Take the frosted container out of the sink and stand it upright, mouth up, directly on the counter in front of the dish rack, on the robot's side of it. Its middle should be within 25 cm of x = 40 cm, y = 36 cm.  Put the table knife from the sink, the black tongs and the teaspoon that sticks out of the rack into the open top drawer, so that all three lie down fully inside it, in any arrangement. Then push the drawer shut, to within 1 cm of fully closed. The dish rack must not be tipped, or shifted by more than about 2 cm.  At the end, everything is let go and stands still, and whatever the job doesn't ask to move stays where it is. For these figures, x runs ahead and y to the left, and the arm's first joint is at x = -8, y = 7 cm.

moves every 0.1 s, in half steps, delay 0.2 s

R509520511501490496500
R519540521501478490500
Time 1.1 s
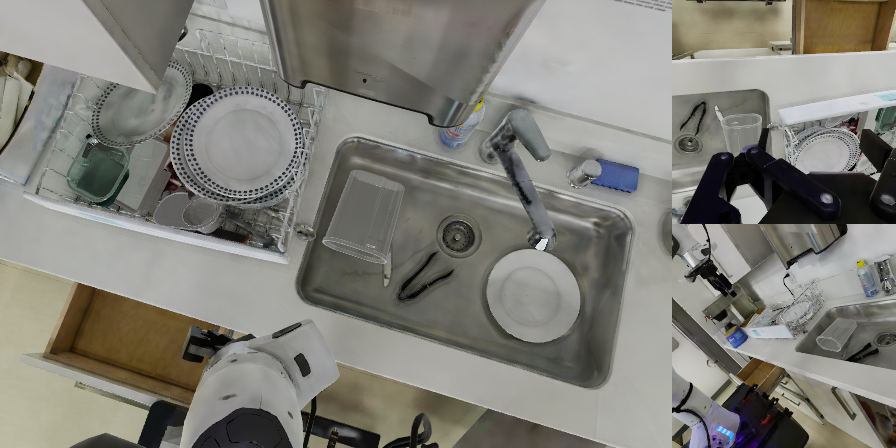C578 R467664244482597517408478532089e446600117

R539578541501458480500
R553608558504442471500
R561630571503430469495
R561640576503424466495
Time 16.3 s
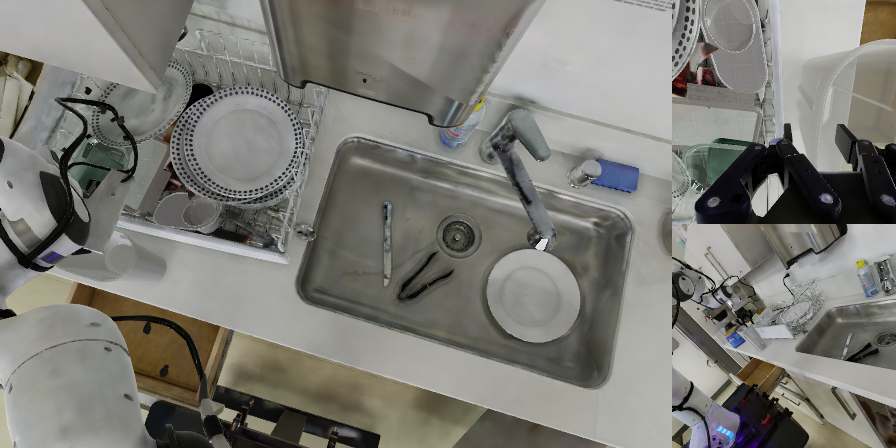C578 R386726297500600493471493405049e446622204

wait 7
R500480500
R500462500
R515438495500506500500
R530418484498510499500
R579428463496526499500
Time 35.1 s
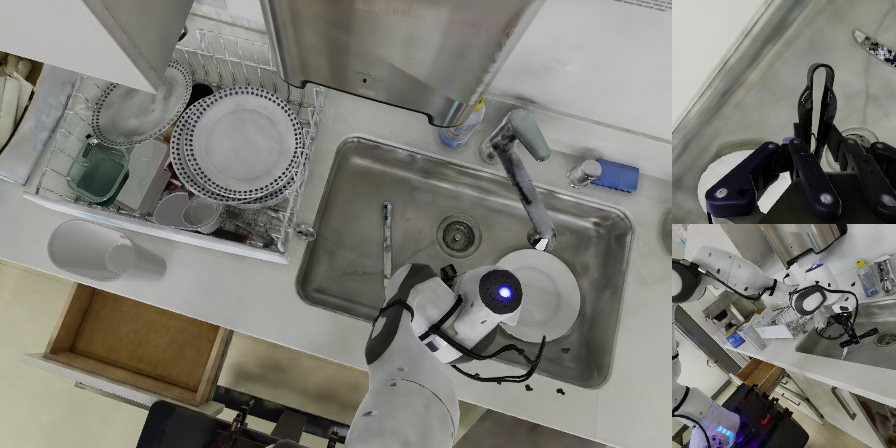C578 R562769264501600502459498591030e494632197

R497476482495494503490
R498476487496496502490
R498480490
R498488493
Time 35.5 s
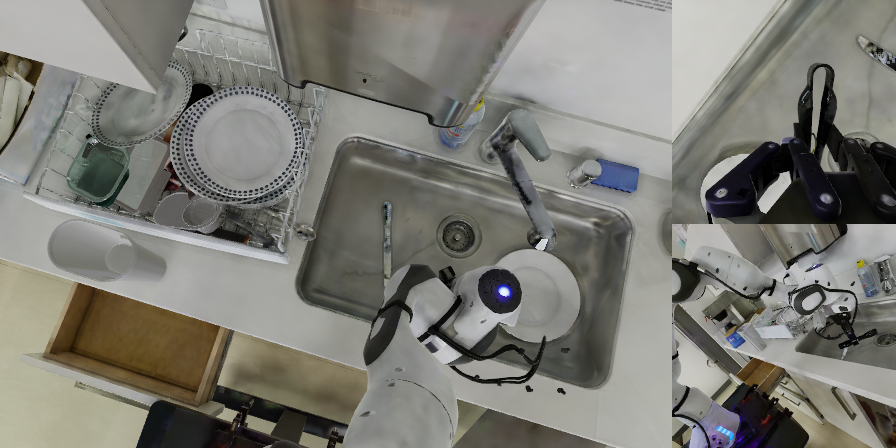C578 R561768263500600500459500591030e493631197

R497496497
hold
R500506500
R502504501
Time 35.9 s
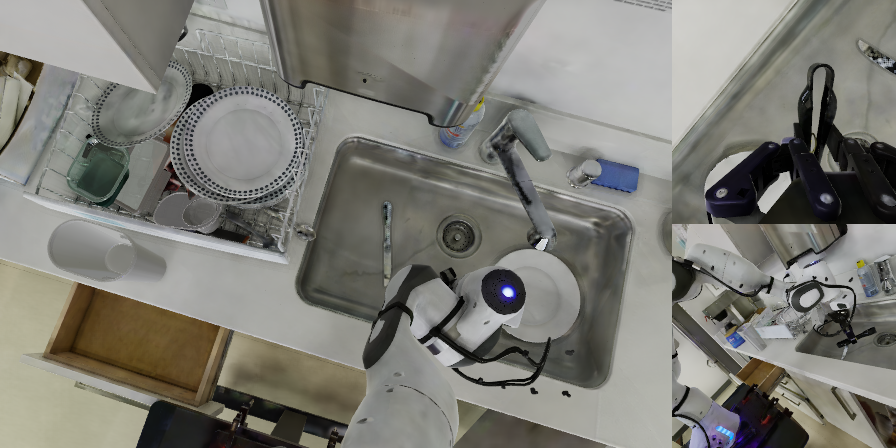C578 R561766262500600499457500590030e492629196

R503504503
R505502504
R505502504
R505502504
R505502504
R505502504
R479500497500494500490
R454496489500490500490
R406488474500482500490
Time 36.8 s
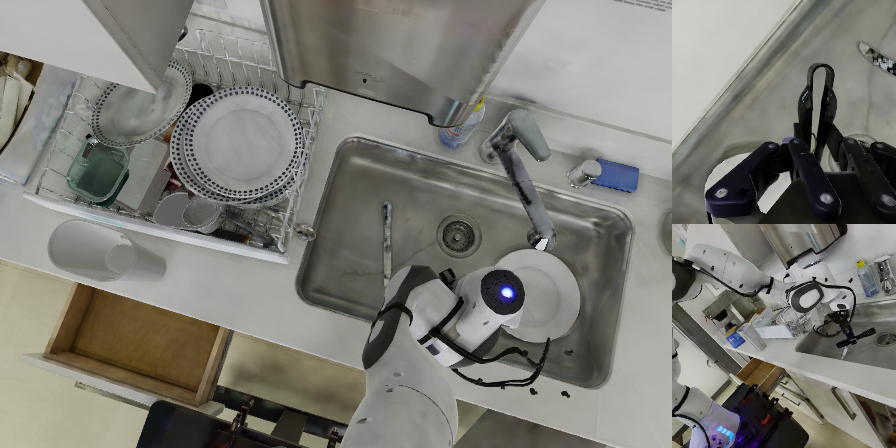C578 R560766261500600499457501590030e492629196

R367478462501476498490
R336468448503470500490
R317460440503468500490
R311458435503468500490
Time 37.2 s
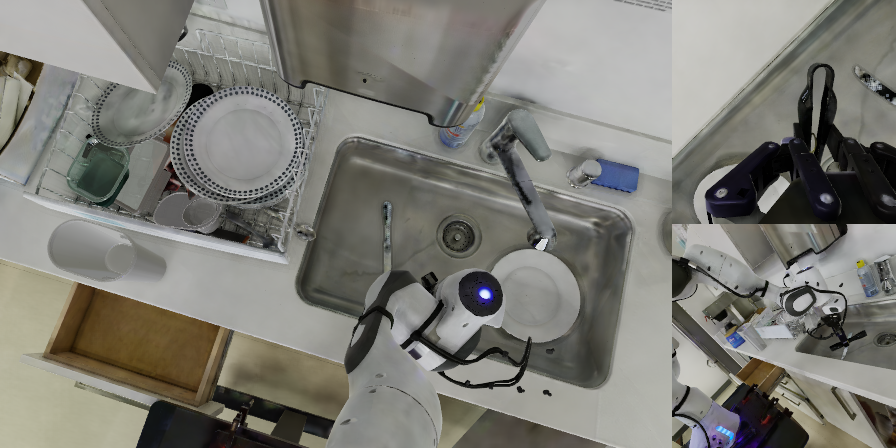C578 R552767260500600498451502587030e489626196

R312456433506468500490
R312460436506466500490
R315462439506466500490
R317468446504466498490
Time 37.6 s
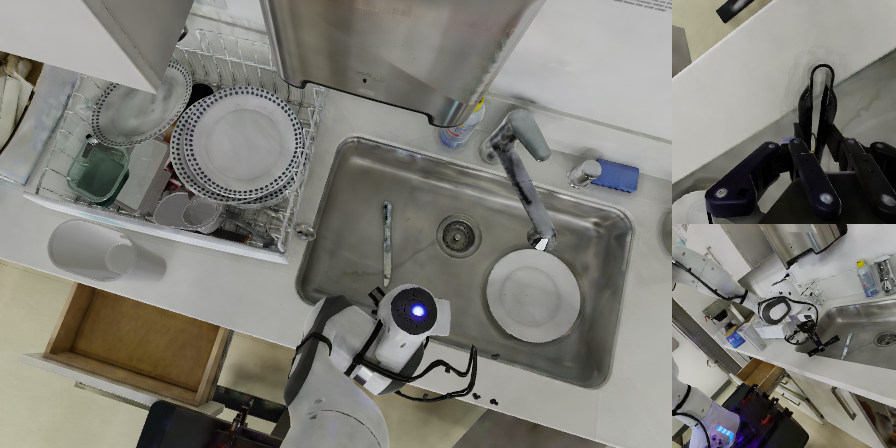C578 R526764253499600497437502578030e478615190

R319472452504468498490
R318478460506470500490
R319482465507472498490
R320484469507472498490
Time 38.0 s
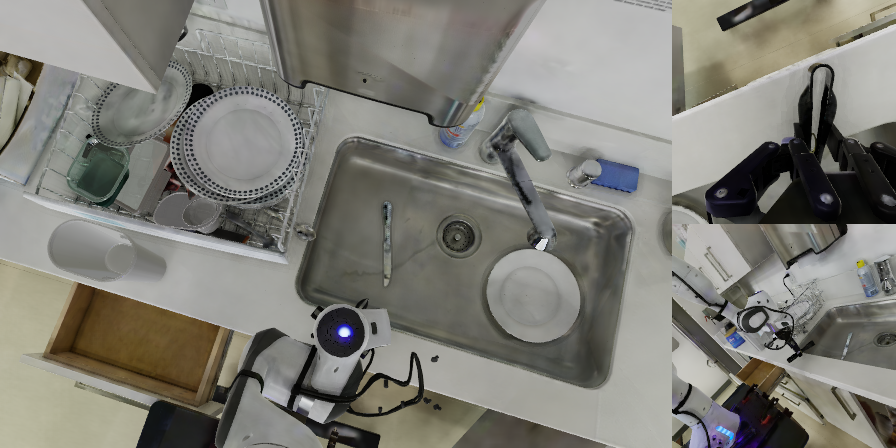C578 R496761245499600497422501562030e466606182

R321486472507472498490
R322486474506472500490
R322488476506474500490
R325488479506474500490
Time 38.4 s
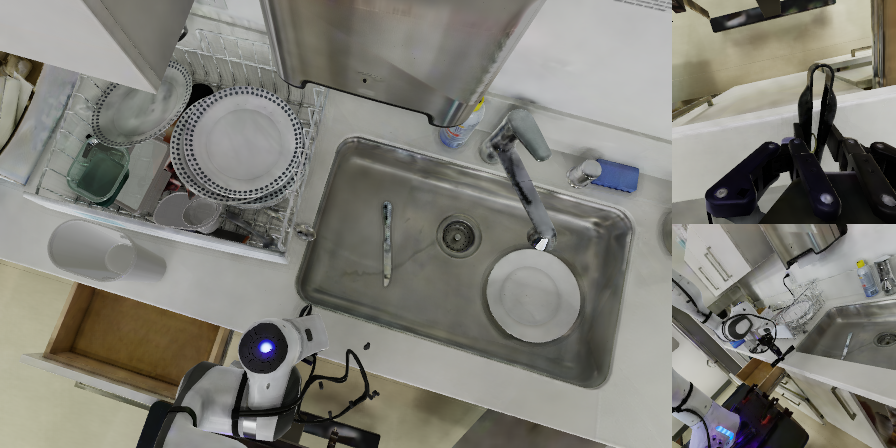C578 R468761240500600497412501547030e458603177

R324490480506474500490
R325490486506474500490
R323492490507474501490
R324494502507474501490
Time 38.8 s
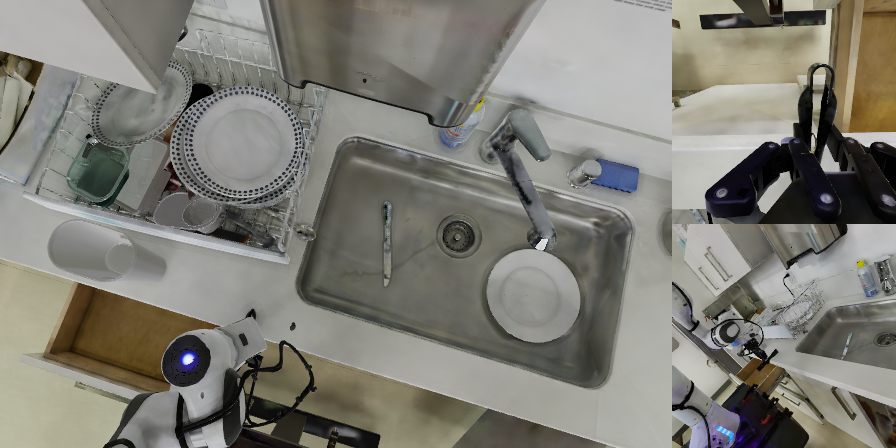C578 R445762237500600497406501533030e451602176

R322496513504472501490
R321502528503472503490
R317508535502474501490
R319514542498474499490
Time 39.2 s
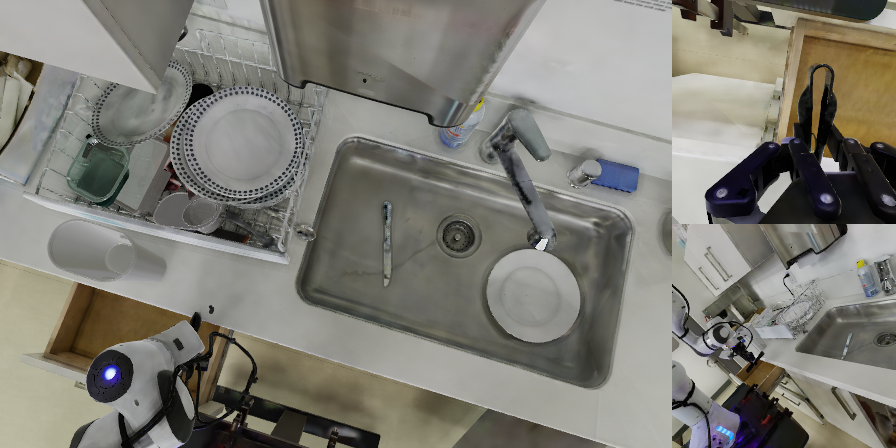C578 R418760235501600500401501516030e444602175

R316518545498474499490
R315520549497474500490
R314522551497474500490
R324532549496476499490
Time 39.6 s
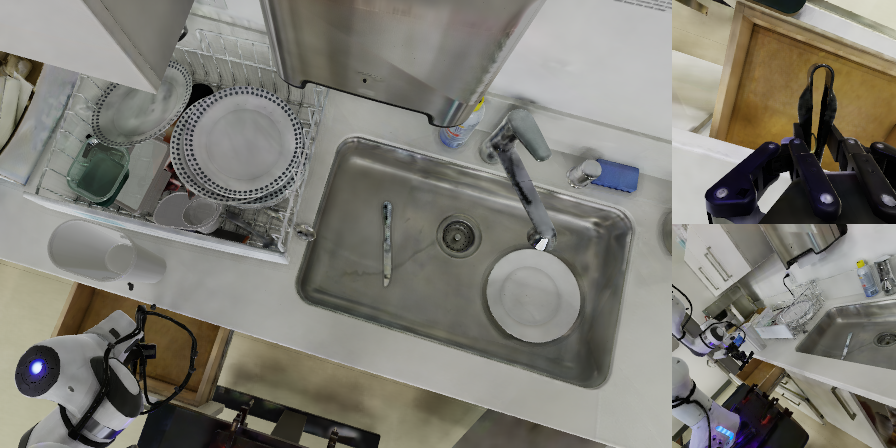C578 R389760239500600502400500497030e434606181

R333540546497478497490
R367570538498482499490
R396596532498488499490
R437632525
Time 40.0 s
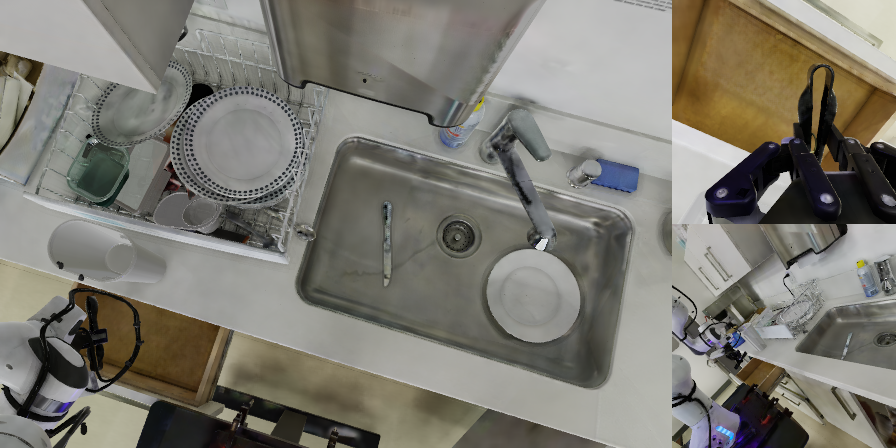C578 R365763244500600501402500481030e425615189

R462656523e441622578
R475666520e443628572
R477668520500506503490
R477650517502506504490
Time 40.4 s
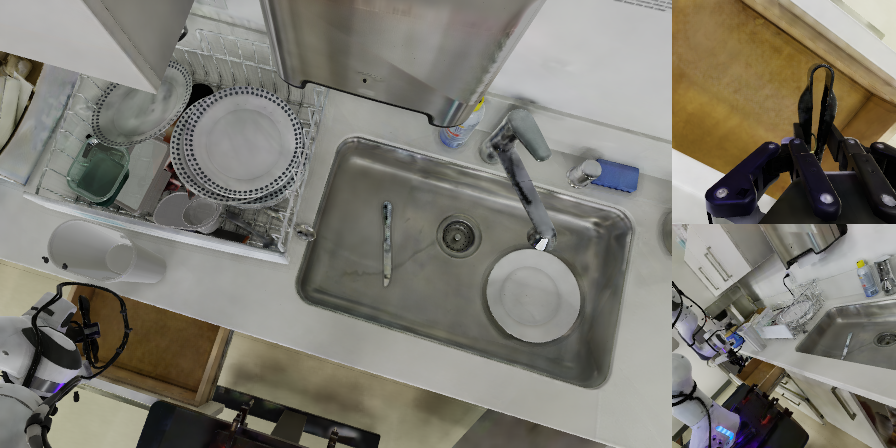C578 R357779246502600500403502475030e416627197

R474628518503506505490
R473594516505506504490
R473566516505506504490
R476540516505506504490
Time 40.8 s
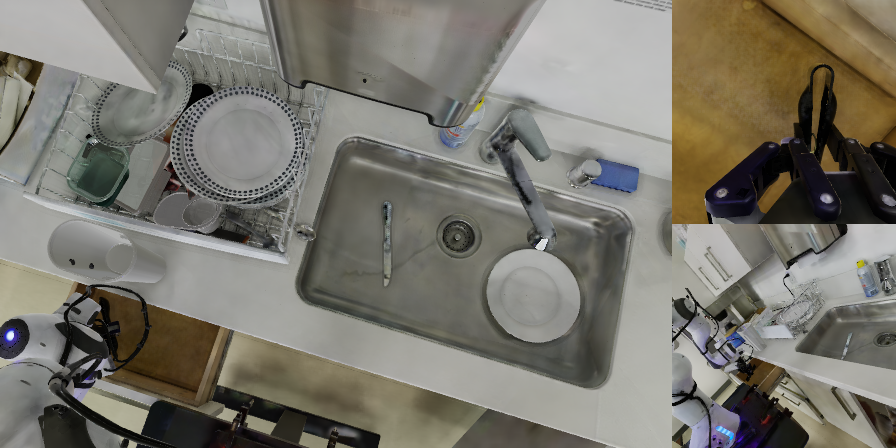C578 R357801246502600498403501475030e410643205

R477524514505508504490
R481514513505508504490
R484510510503508503490
R485506508503506503490
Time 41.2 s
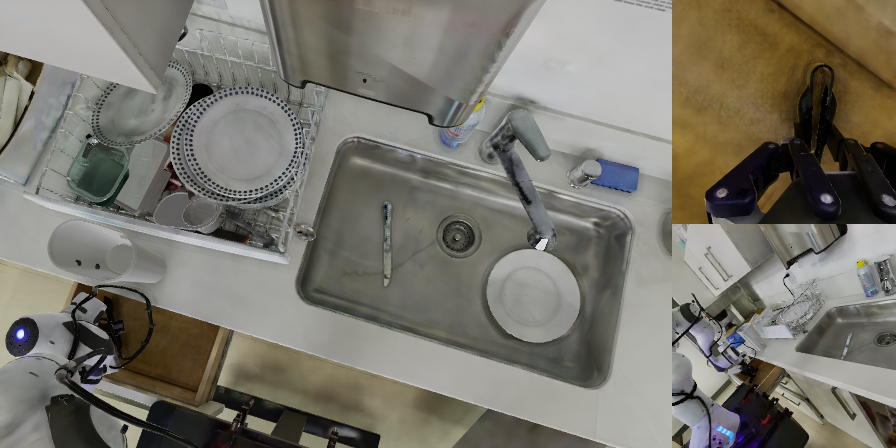C578 R356807247502600499403501475030e408649207

R485506505503506503490
R486506504503506503529
R486506504503506503529
R489506504503506503529
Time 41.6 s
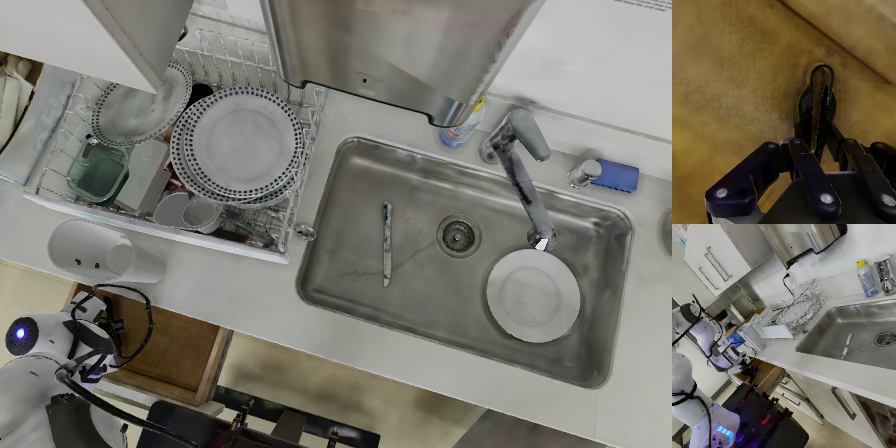C578 R356807247501600499403501475030e408650207

R492506503502504501520
R496504502502502501511
hold
hold
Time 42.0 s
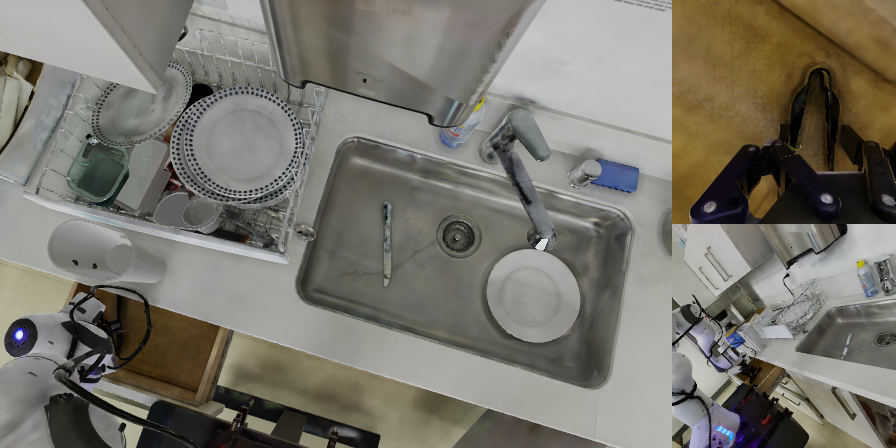C578 R354808248501600500403501477058e407650206

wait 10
R501472498
R501446498
R501396498
R505350494
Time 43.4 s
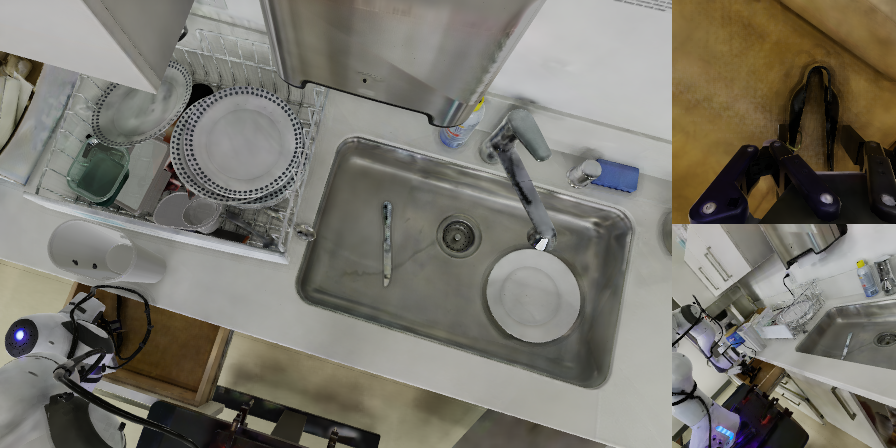C578 R354808248500600501403500478059e407650206

R517320486
R531306479493502496500
R563324470493502496500
R588346462493500496500
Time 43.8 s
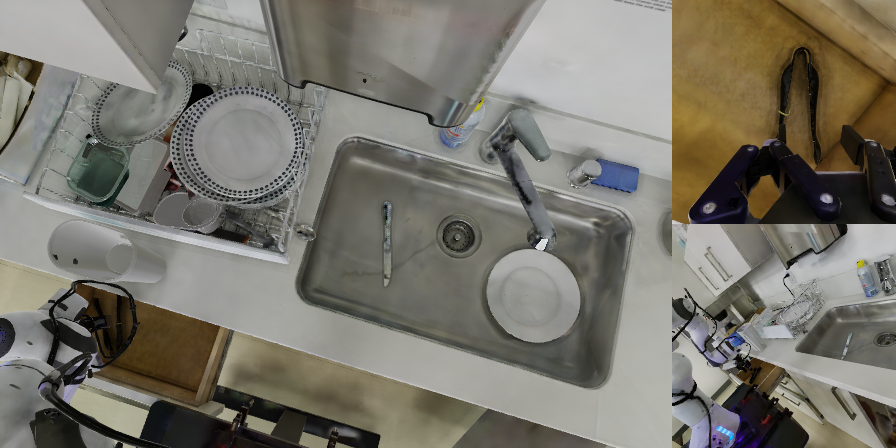C578 R351791251499600504403499478059e411639203

R625388452493500496500
R653418445491500495500
R676442440491502498500
R686454441493502499500
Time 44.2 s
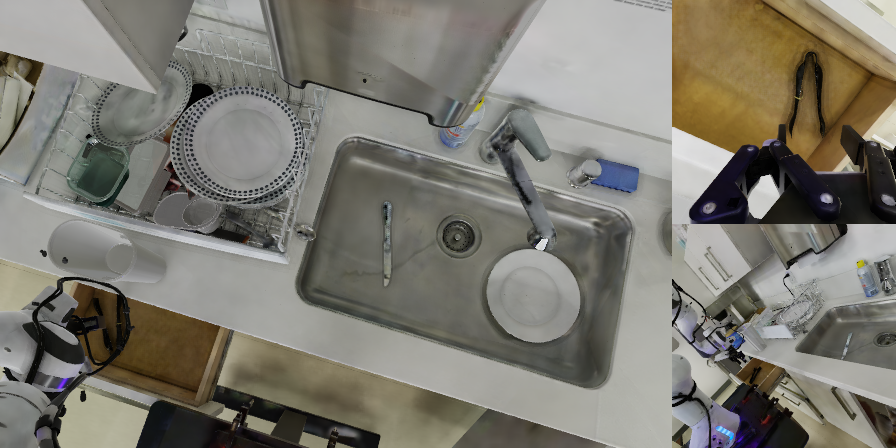C578 R360771250499600504402500481059e421622195

R687458442
R686460444496502502500
R681460450
R678460458500502503500
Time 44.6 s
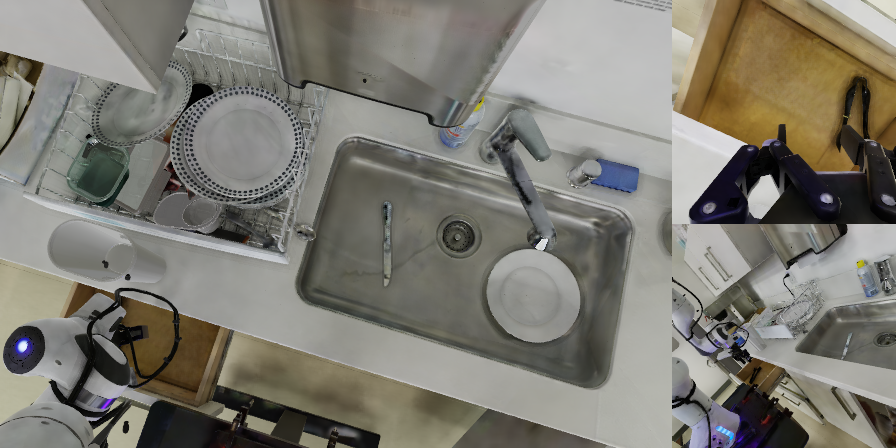C578 R387766244501600501401502484059e433612189

R675462474
R674466488500500503500
R672470508502500501495
R670474523502500501495
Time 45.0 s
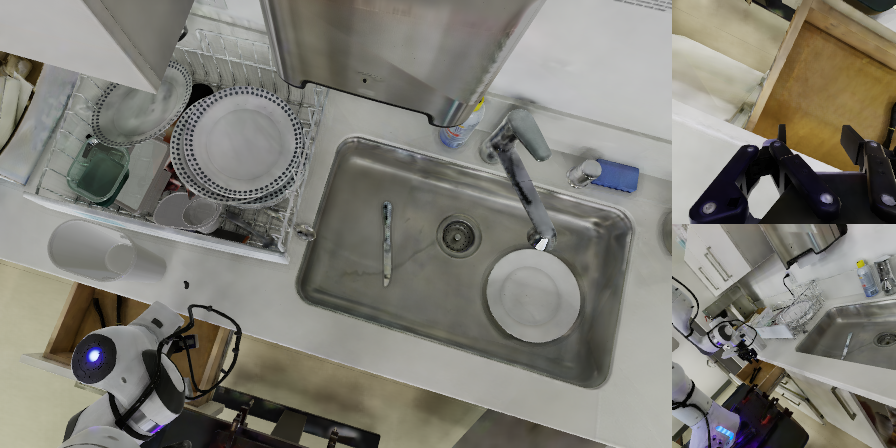C578 R414763241501600500401501487059e444605182

R669480537502500501493
R666484546500502503500
R666486553499502502494
R665488560
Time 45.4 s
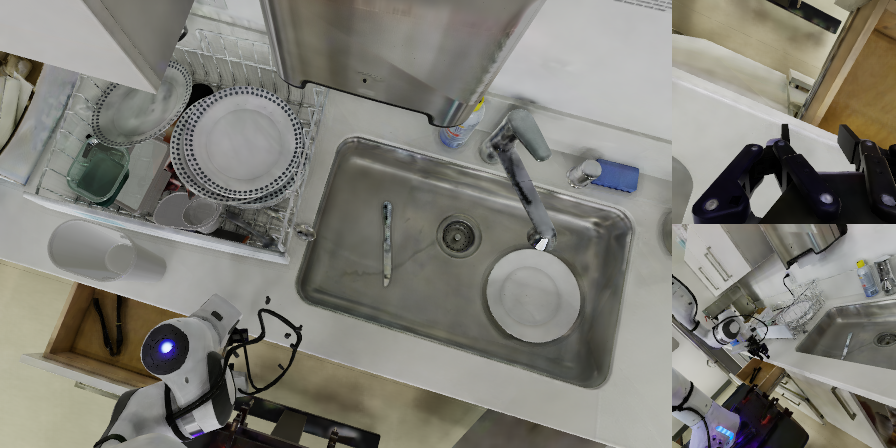C578 R440761245501600500400501490052e452603179

R663494562496500502493
R662500563
R662504563495500503495
R661506565495500503500
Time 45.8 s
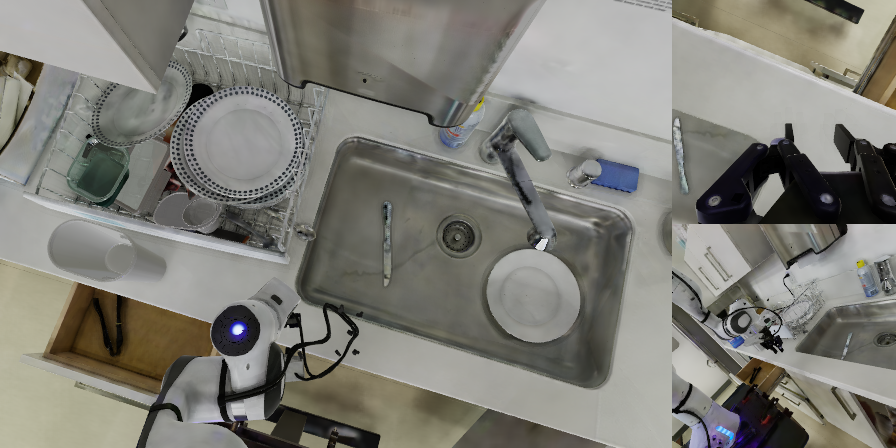C578 R466758253502600502400502494045e460604180

R654510572495500506495
R651512580495500506500
R638518595495500506500
R630524607495502506500
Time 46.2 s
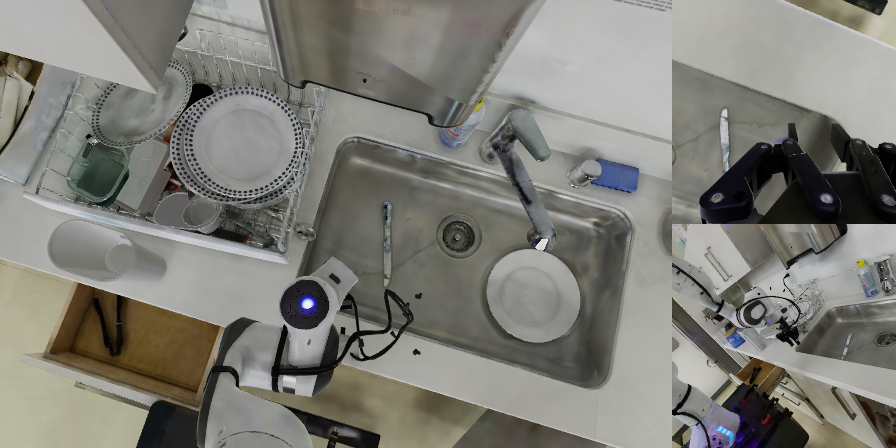C578 R492757262503600502400503497039e469608184

R614530625496502507500
R605536638496500507500
R595546648495500509500
R589552654495500509500
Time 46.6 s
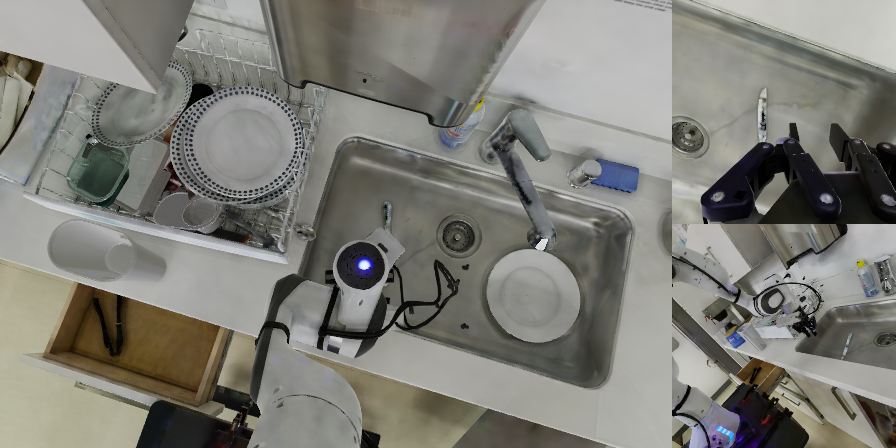C578 R512758276504600502400504500038e477617192

R577568643498500509500e544650596
R568580632498500509500e538660588
R552600605498498509500
R539612586496498507500
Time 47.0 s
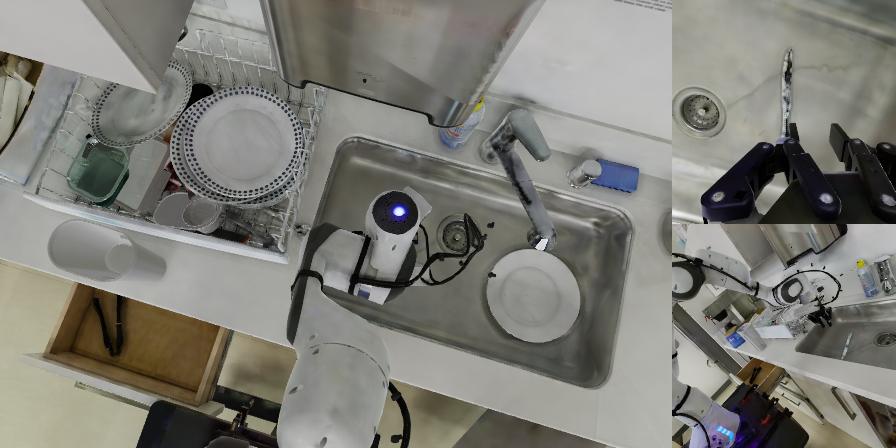C578 R525763296503600501400503503038e483632204

R524628561498498506500
R517640541498496506500
R510634525499496507500
R508622518499496507500
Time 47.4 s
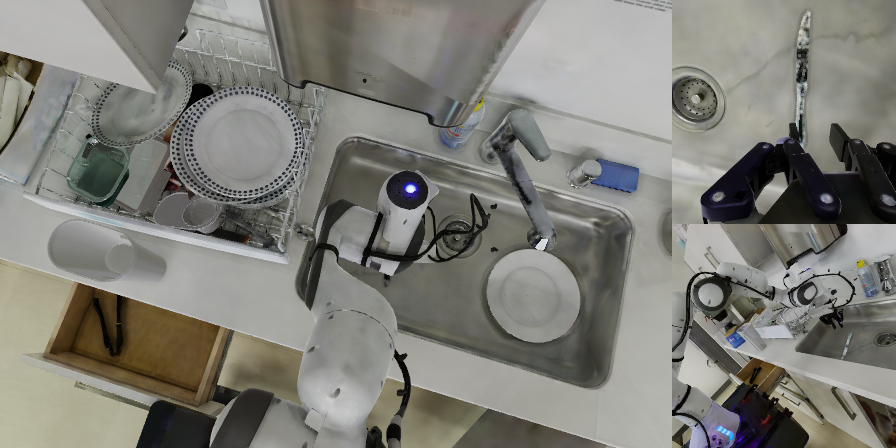C578 R530778306503600500400503504038e487651212

R508592515500496506500
R508568515502496504500
R508540515
R507520514505496504500
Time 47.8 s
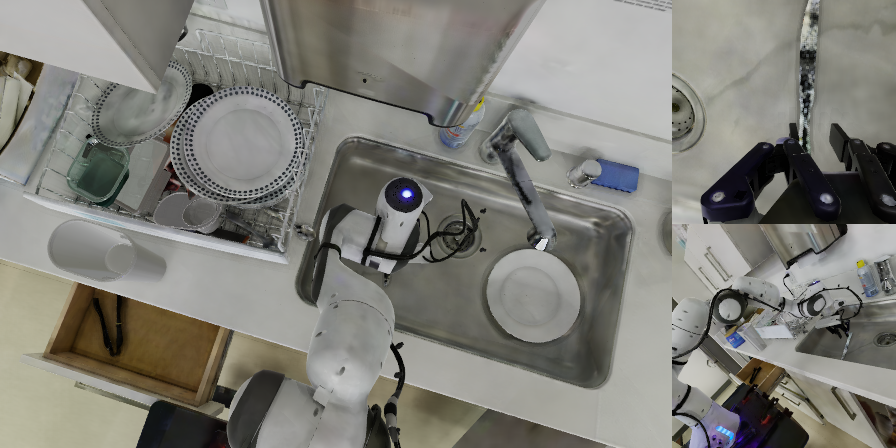C578 R530795307502600498400502504038e488666216

R506508511503498505500
R505504507
R505504504
R503506500500498506500
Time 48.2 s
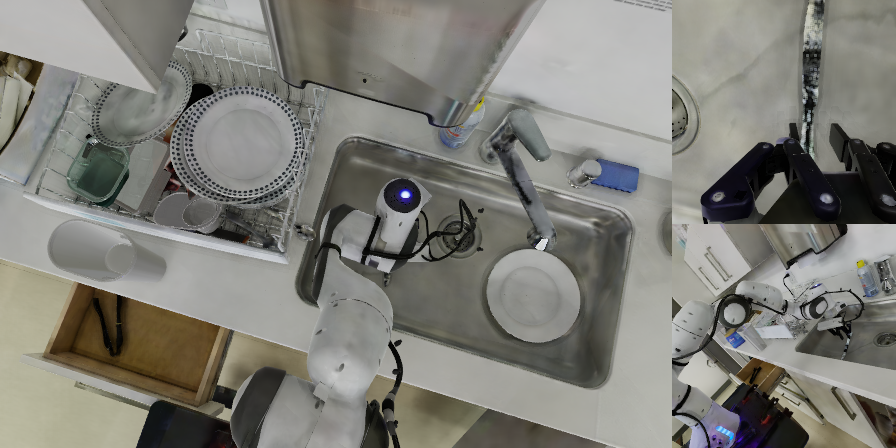C578 R531798309502600499400502504038e488670216

R504508498
R503506497
R500504497
hold
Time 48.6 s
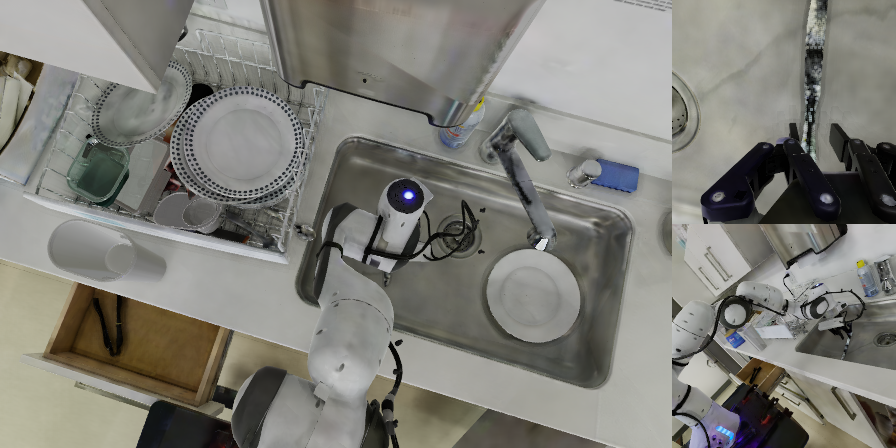C578 R531799309501600500400501503038e488671216

hold
hold
hold
hold
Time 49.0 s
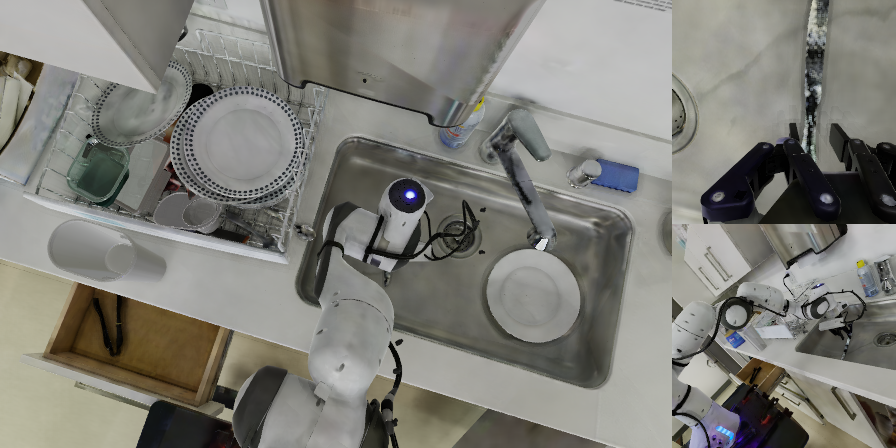C578 R531799309500600499400500503038e488672216

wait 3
R498504499
R498510499
R498520499
R498528499
R499532502
R500532506
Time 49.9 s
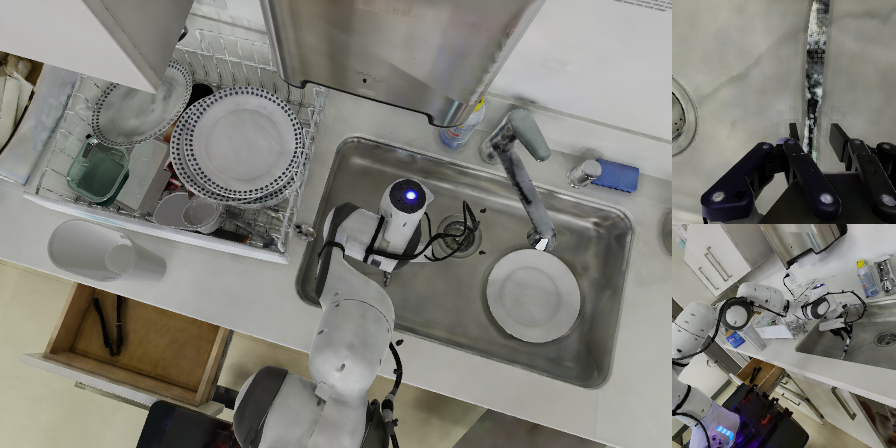C578 R531800308500600499400500503038e488673216

R502526507
R502520510
R502512510
R502506510
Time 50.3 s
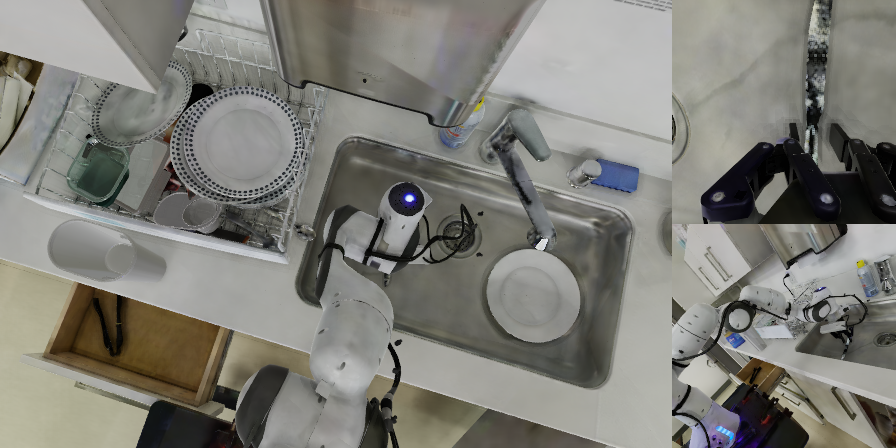C578 R531805308500600498400500503038e488676216

R502506507503500500463
R500506506503500500463
R499508504503500500466
R500508503503500500476
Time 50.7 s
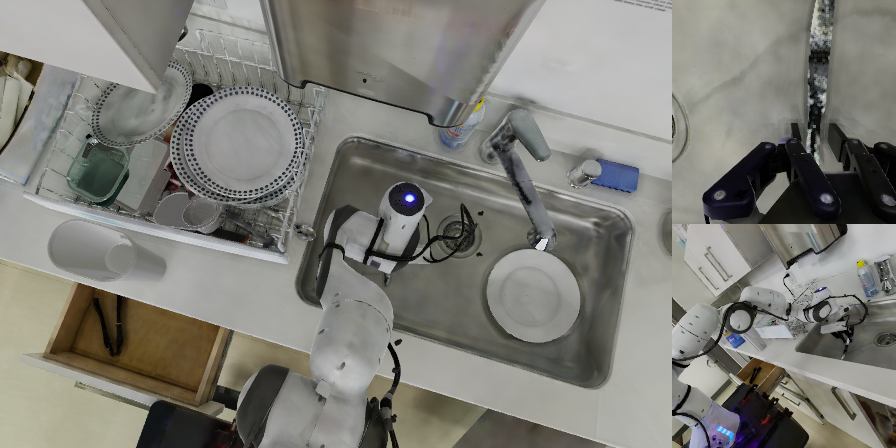C578 R531805308500600499400500503035e488677216

R502508501501500498485
R502508501501500498485
R502508501501500498485
R502508501
R502508501
R500508500
R500508500
R500508500
R500508500
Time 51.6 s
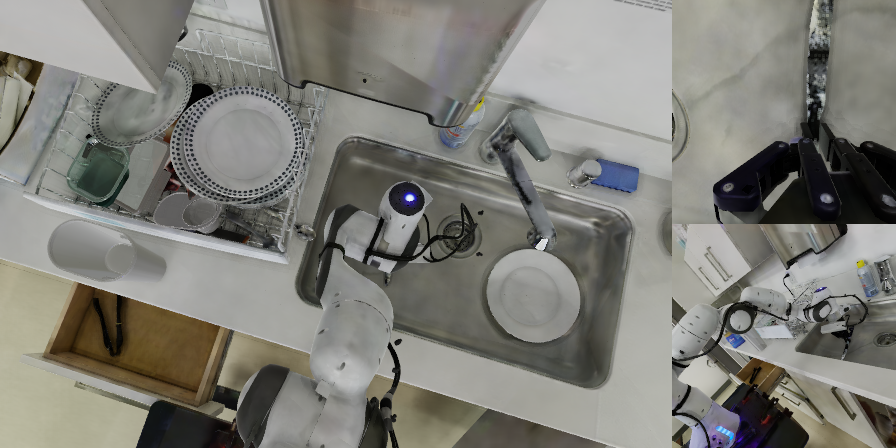C578 R531805309500600499400500503015e488677216

R500508500
R500508500
R500508500
R500508500
R500508500
R500508500
R500508500
R500508500
R498508499
R498508499
R498508499
R498492499
R500476500
R498444499
R498410496
R495364485
R489326470
R477308444496498502490
R464304419495496503490
